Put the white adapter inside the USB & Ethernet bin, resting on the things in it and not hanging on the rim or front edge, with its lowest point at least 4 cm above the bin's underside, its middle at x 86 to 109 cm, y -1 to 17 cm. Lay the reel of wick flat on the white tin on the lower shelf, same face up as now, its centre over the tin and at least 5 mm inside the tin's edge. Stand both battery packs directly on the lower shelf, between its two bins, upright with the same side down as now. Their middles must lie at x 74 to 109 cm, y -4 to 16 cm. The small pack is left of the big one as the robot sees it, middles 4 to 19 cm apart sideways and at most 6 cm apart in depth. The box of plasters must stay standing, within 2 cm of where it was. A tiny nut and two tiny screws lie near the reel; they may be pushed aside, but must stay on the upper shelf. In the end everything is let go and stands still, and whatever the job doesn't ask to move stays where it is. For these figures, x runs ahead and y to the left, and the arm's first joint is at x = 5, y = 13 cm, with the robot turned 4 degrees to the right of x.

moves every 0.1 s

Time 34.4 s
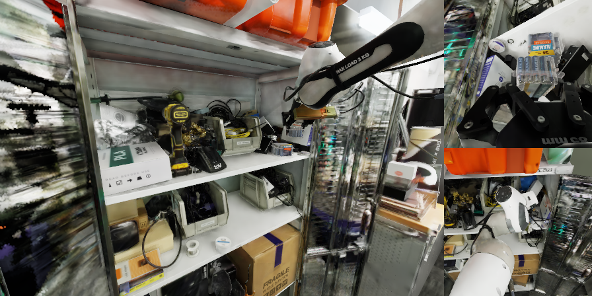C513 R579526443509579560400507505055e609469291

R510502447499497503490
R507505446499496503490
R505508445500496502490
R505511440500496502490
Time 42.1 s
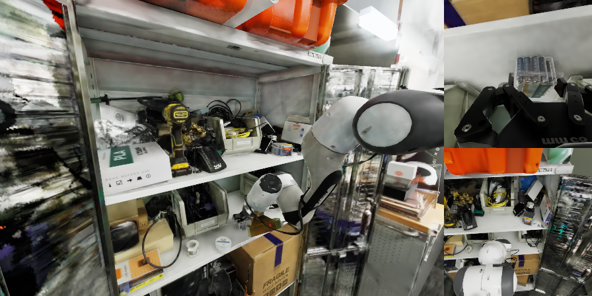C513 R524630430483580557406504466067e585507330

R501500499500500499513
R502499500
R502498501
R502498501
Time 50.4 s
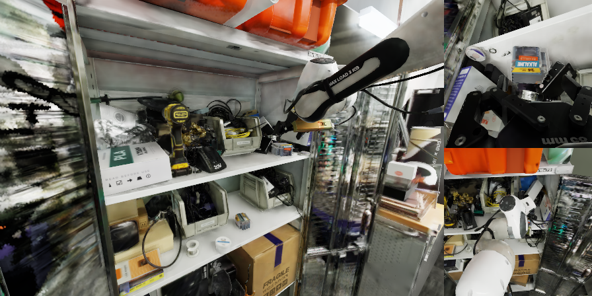C513 R572538444497580560401506488088e608470295

R497518520
R497515520
R497513521
R497513521
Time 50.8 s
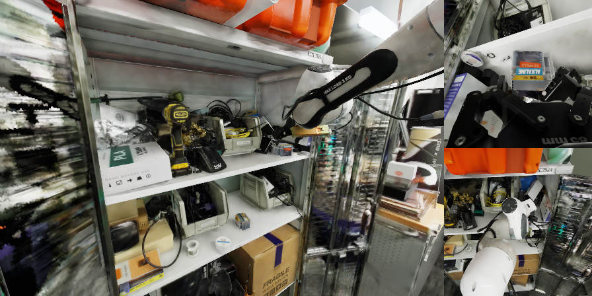C513 R572543447497580560401506488088e607472298

R496512521
R496509518
R496508517
R496507516
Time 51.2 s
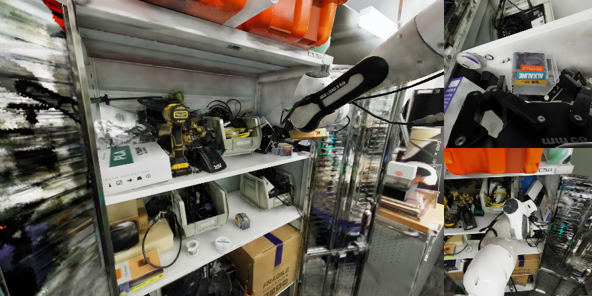C513 R572546449497580560401506488088e606473301

R496508516
R497506515
R497507515
R497507516
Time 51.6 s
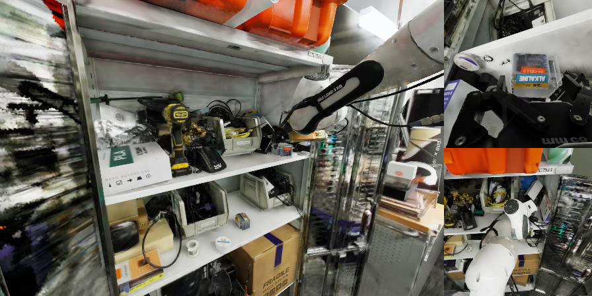C513 R572547451497580560401506488088e605474302

R496506515
R496504513
R496503512
R497501510
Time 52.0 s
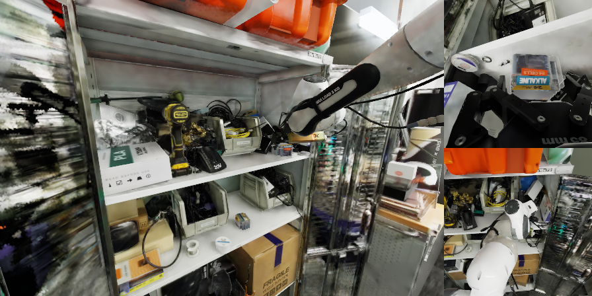C513 R572549452497580560401506488088e605475304

R497501510
R497501510
R497501509
R498502506
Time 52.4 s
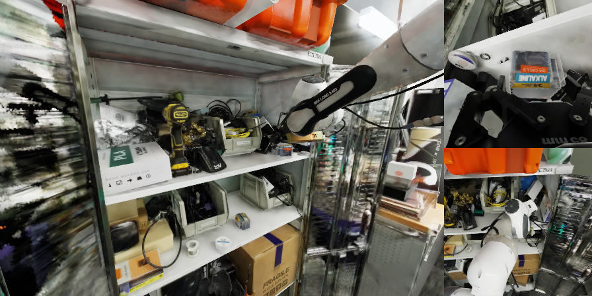C513 R571549454497580560401506488088e604476305

R499501503
hold
hold
R501499498
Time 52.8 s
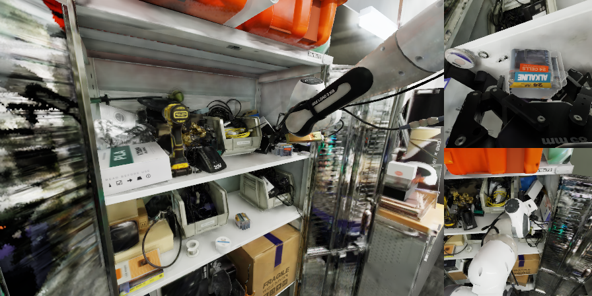C513 R571549455498580560401506488088e603476306

R501499498
R501500498
R501500498
R501500498
R501500498
R500500498
R500500498
R500500498
R500500498
R500500498
R500499498
R500499498
R500499498
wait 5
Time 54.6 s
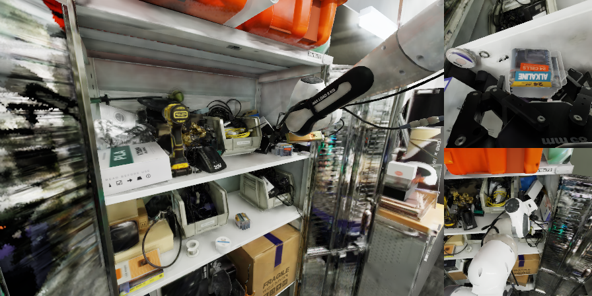C513 R571549455498580560401506488088e604476306

R500501499500500500460
R500501499500500500460
R500500499500500500460
R500500499500500500460
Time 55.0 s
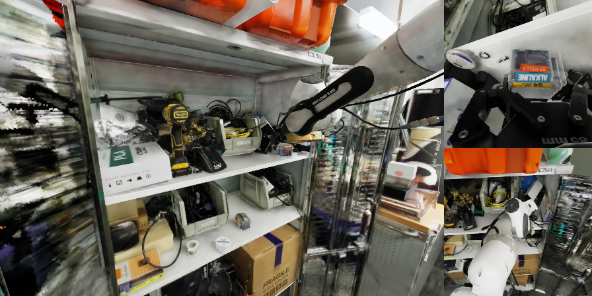C513 R571549454498580560401506488076e604476306

R500500500500500500460
R500500500500500500460
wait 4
R500497499
R500493498
R500488496
R500482494
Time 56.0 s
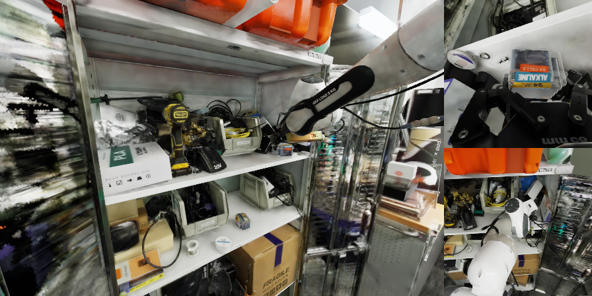C513 R571549454498580559401506488076e604476305

R499479495
R499477497
R498478500
R498481502503499500490
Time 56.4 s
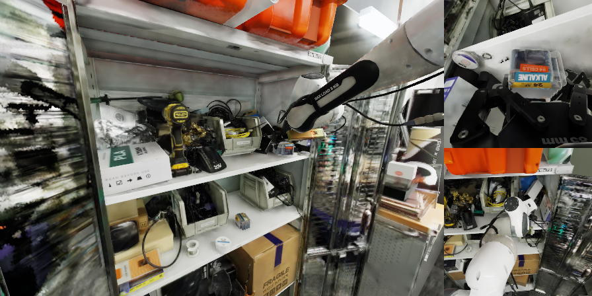C513 R571547452498581558401506488076e604475304

R498484503503499500490
R498485504503499500490
R498485504503499501490
R499484505503500501490
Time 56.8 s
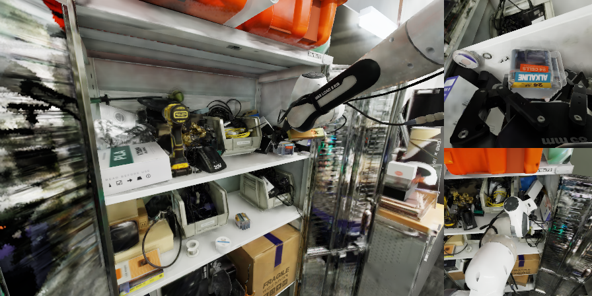C513 R571546451498581558401507488076e605475303

R499485505503500501490
R499489505
R498494505
R499498504
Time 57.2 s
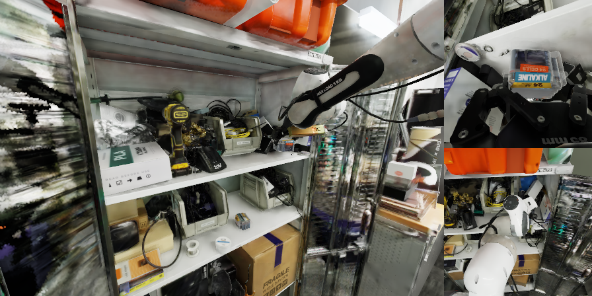C513 R571543452497580560401506488076e605474302

R499501504
R499501504
R499501504
R504498494
R509495484
R515492471
R521489458
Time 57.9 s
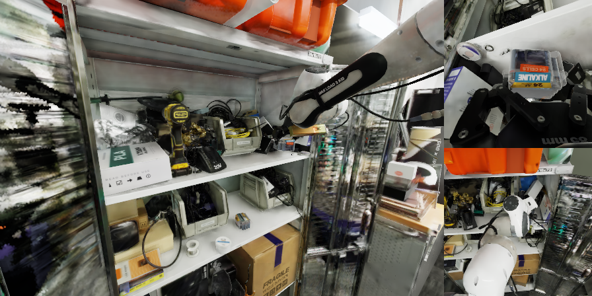C513 R571542451497580560401506487076e606473301

R523488452
R523490445500503500490
R522493442500504500490
R521497439500505500490
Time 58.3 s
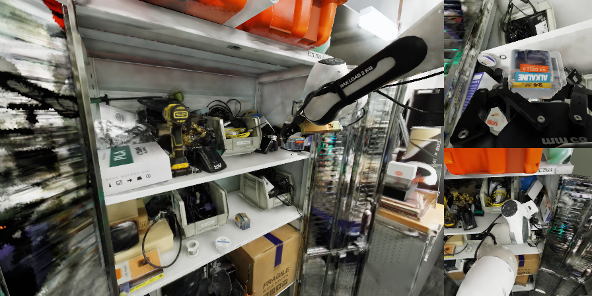C513 R577538440499579561401507489076e611469291

R516500450499504501490
R514505450499505501490
R513510449500505501490
R513513445500506500490
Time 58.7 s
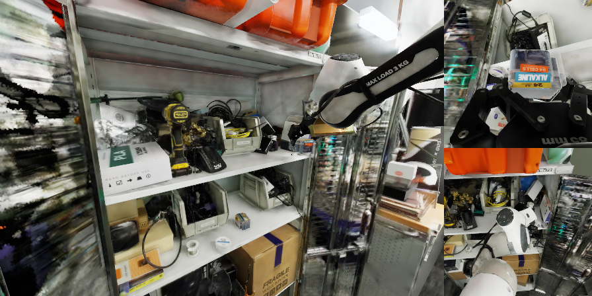C513 R581538429501580560401507492076e616466281

R507524451500506501490
R501533458500505501490
R498541466501505501490
R500531477501504500490
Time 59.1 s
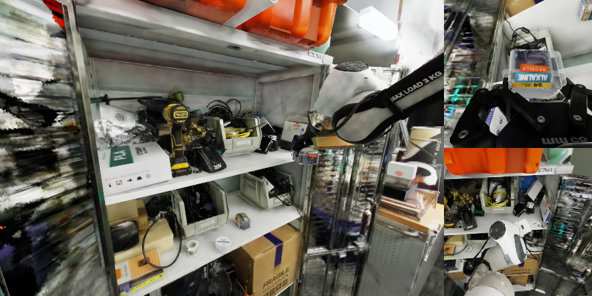C513 R581547418503580560400507497076e618465274

R499533484501504500490
R497534490501503500490
R494540494501503500490
R496534496501503501490
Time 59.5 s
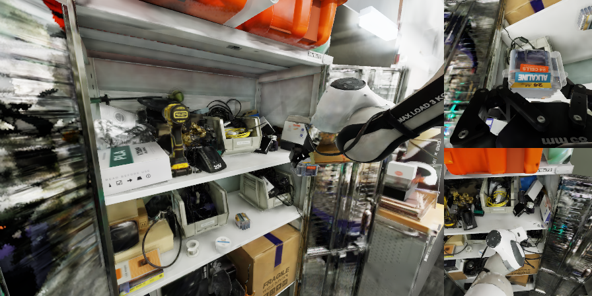C513 R579559414505580560400507499076e617465277

R495537497500503501490
R494538497501503501490
R493542496501504500490
R495534496500503500490
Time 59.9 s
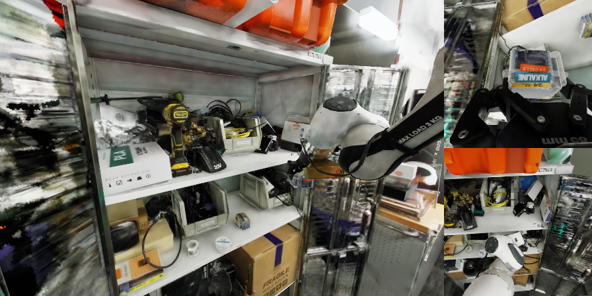C513 R577569413506580560400507500076e614466282

R493535498
R492536500
R491540502
R493531504
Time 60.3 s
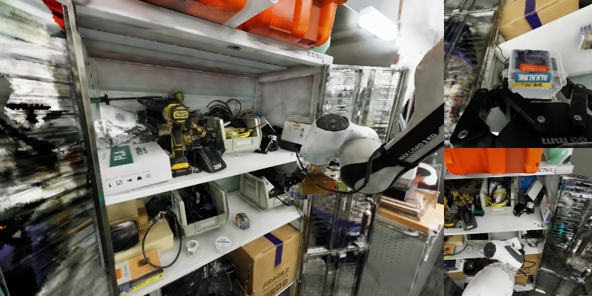C513 R573582411506580559400507501076e611468290

R490532509501500501490
R487533513502498501490
R484537515502497501490
R488530513
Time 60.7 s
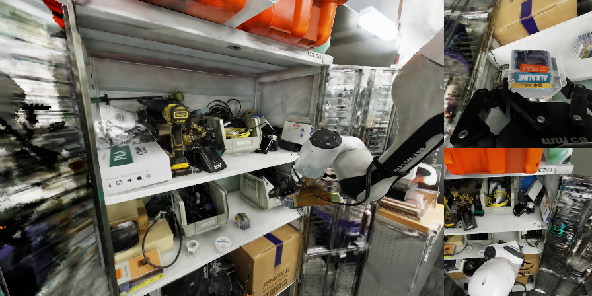C513 R569592413504580560400507498076e608472298

R486530517500496501490
R483529522501493501490
R479532526501491501490
R485525522501494501490
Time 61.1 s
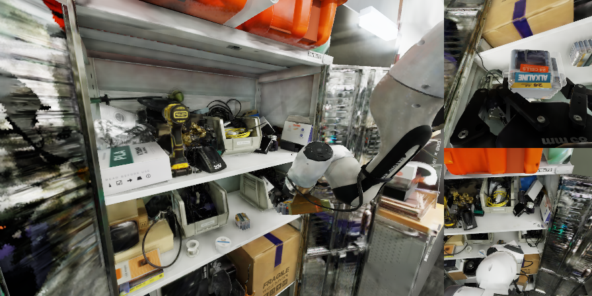C513 R564601418500580560401507490076e604477308

R484526525501492501490
R482526528501490501490
R479527532501488501490
R485522526501491501490
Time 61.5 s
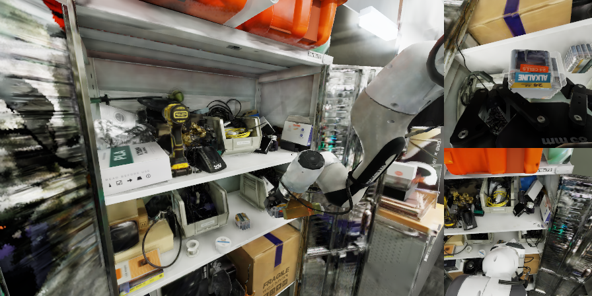C513 R558608424493580559402507480076e601485317

R484524527501490501490
R483526528501489501490
R485523527500490501490
R487524525500492501490
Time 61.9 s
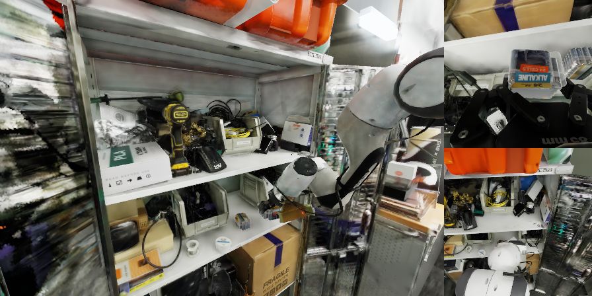C513 R553615431487580559405507470076e599493325

R489523521500493501490
R492517515500495501490
R494515512500496501490
R496514510500497501490
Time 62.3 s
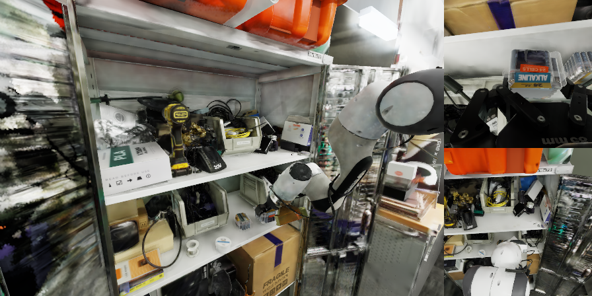C513 R550622435485580558407507465076e597499330

R498510507
R499510506
R499509504
R500509504
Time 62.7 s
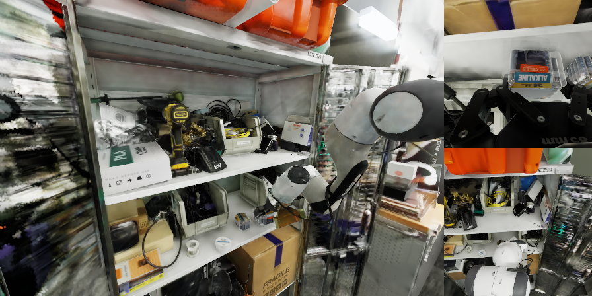C513 R549625436484580558407508463076e597503332

R500509503500500502490
R501506503
R501506503
R501506503
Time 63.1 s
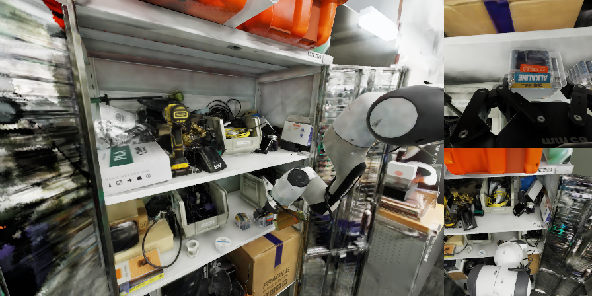C513 R548628437483580557408508462076e597505333

R501505502
R501503502
R502501502
R503501501
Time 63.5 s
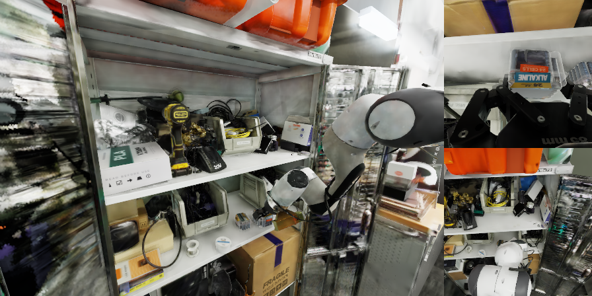C513 R548628437483580558408508462076e597506334

R503501500
R503501500
R503501500
R503501500
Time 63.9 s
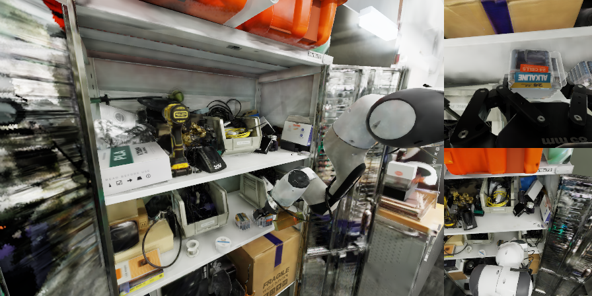C513 R548628437482580557407506463076e598506334

R502501500
hold
hold
hold
